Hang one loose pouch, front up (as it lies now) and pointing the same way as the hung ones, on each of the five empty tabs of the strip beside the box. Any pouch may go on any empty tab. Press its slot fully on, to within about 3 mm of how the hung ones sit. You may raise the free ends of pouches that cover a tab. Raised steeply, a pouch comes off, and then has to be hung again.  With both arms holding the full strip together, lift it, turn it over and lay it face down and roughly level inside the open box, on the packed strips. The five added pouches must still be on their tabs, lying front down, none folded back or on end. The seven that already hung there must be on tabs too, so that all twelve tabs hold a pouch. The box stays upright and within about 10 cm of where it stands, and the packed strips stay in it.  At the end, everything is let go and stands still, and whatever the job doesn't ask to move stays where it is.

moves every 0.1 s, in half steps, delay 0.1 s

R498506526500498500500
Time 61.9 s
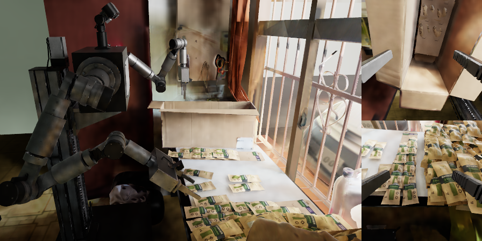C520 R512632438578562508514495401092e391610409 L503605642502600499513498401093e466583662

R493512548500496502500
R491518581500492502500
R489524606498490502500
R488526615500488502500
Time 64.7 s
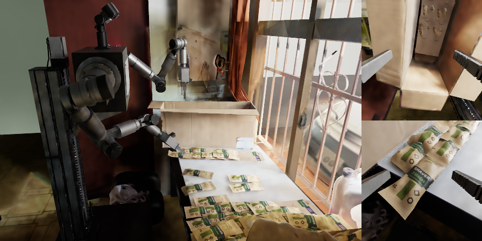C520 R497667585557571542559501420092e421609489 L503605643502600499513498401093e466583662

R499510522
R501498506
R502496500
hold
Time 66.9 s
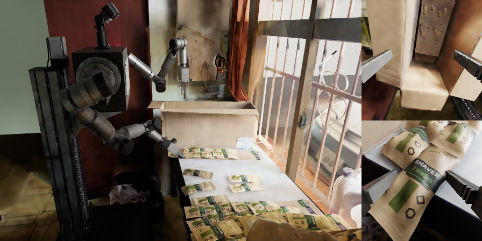C520 R498678589557571543560500420070e430609490 L503605643502600499513498401093e466583662

R493498477500494500507
R484498453500488500500
R482502443500490500500
R480506439500490500500
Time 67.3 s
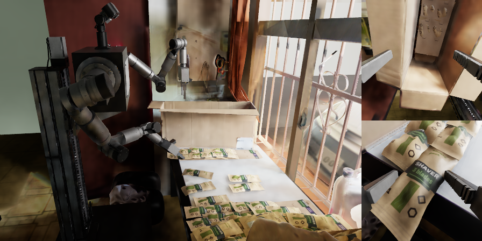C520 R497677583555570546564500424069e426614483 L503605643502600499513498401093e466583662

R482502443500488500500e486540427
R482506441500488502500e492536426
R484504441500488502500
R486504443500488502500
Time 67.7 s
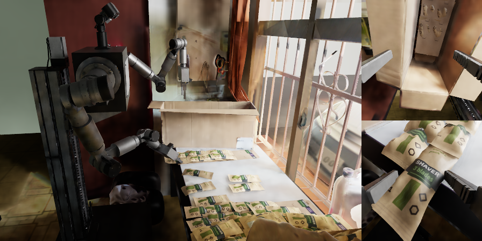C520 R493677571550570551571500430069e422621469 L503605643502600499513498401093e466583662

R492502469500494500523
R497502492500500500523
R498502500500500500513
hold
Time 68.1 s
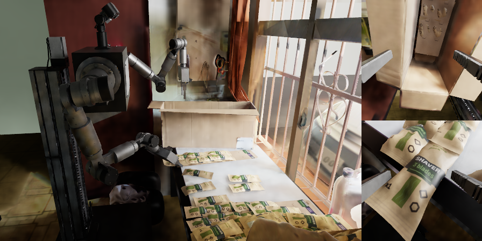C520 R492678565548571552574500433090e421624462 L503605643502600499513498401093e466583662

hold
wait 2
R500484500
R500468500
R493452493
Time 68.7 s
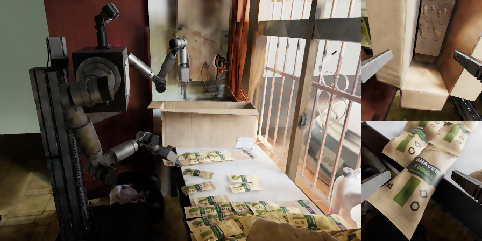C520 R491676565548571552574500433091e421624462 L503605643502600499513498401093e466583662

R488444486
R491470491
R498494498
hold
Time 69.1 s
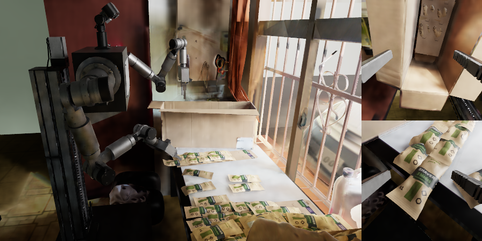C520 R490667564548570553574500433091e418623462 L503605643502600499513498401093e466583662

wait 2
R507500493500510500500
R516500486500520500500
R525498477500534500494
R534498472500546500494
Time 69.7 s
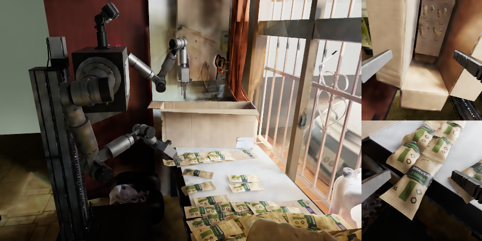C520 R492668561553571546566500425090e415622465 L503605643502600499513498401093e466583662

R534498472500548500492
R534498470500548498494
R534496470500548498493
R534496472500548500494
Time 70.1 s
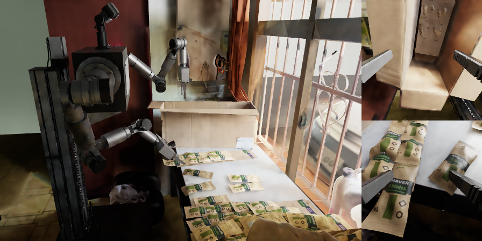C520 R500668555567570524534501406081e410615477 L503605643502600499513498401093e466583662

R534496472498548500492
R536494471498546500494
R522494485500524500493e546498519 Le500500500
R522494485500526498494e556496520
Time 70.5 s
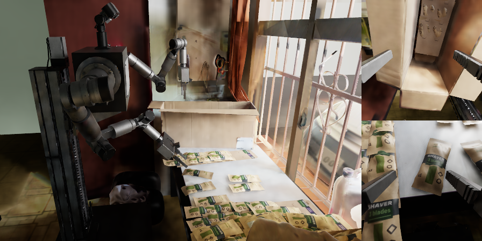C520 R506667549570571501501501400073e415609488 L503605643502600499513498401093e466583662

R518500486500522498500
R506498499
hold
hold
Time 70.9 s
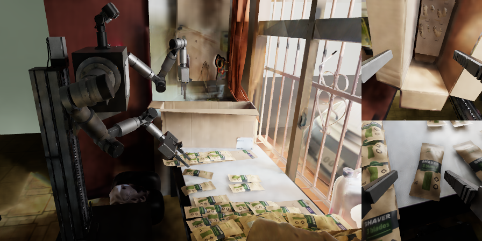C520 R509667547571570493490501401070e421609489 L503605643502600499513498401093e466583662

hold
R507500479
R514500458
R512502431500508502500
R510502413500514502500e496530457
R502504432498524500500e511516481
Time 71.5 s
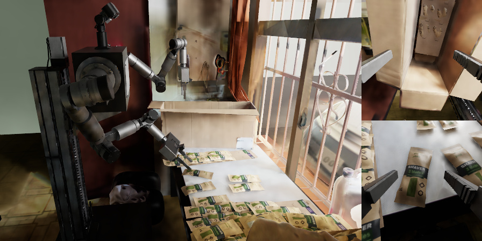C520 R512666536570571491486501401069e419611486 L503605643502600499513498401093e466583662

R492502454498530500500
R499498524500516502500
R507498539e543486528 Le500500500
R504494515e531504498 Le500500500
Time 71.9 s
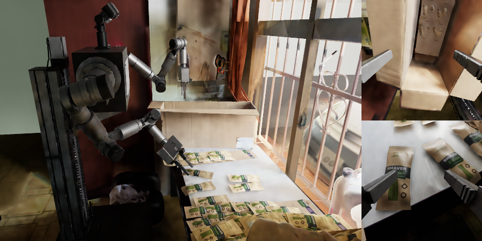C520 R511668532567571480472500404069e423611487 L503605643502600499513498401093e466583662

R508498542
R509500564
R508492560
R504496531
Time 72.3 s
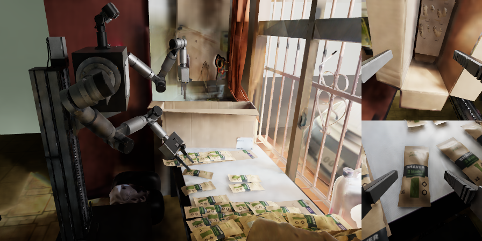C520 R512668541567571480472500404069e431607492 L503605643502600499513498401093e466583662

R503496508e516496504
Re512502500
hold
hold
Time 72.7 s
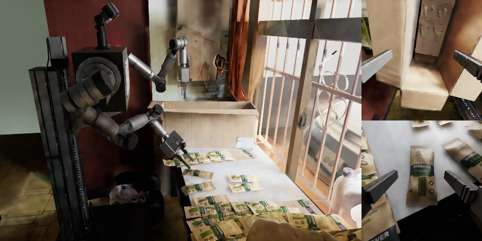C520 R513667543567571480472500404069e434605494 L503605643502600499513498401093e466583662

hold
R507520495500502500495
R513538492500502500495
R511546493
R506546497
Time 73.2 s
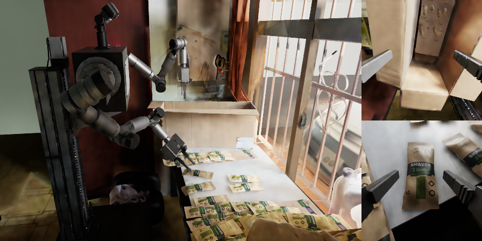C520 R514673542567571479471500404066e436605494 L503605643502600499513498401093e466583662

R502530498
R500514498
R502504500500500498494
R502500500500500498494e510502497
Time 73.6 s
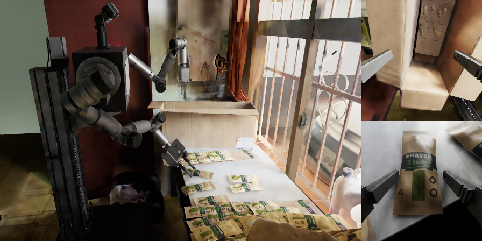C520 R515678541567571479470500404065e438605495 L503605643502600499513498401093e466583662

R500500500500500500488e510502497
R500500500500500500488
R500500498500500500488
R500500500500500500488
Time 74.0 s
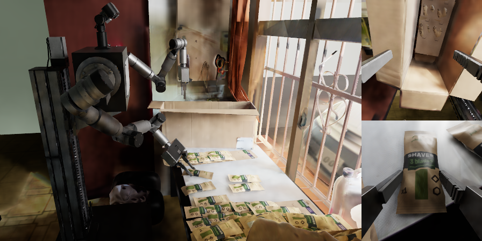C520 R515678542567571480471500404051e439605494 L503605643502600499513498401093e466583662

R500500500498500500488
R500500500500500500488
R500500500500500500494
R500500500500500500494
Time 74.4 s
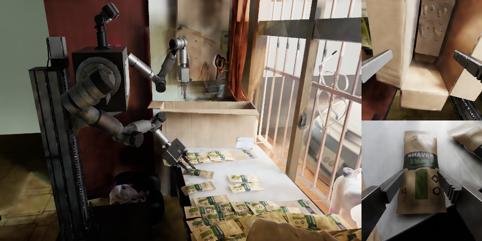C520 R515678542568571479471500404047e439605494 L503605643502600499513498401093e466583662

R500500500500500500494
R500502500500500500504
hold
hold
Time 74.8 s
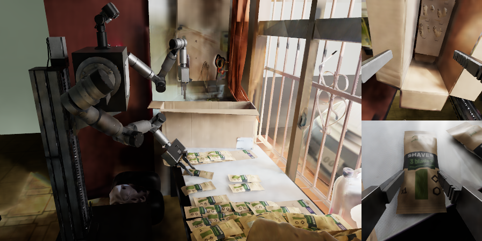C520 R515678542568571479471500404048e439605494 L503605643502600499513498401093e466583662

hold
R498482500500496502500
R498466498500494502500
R494476497500480502500
R489492494499466504500
R485502492499460506500
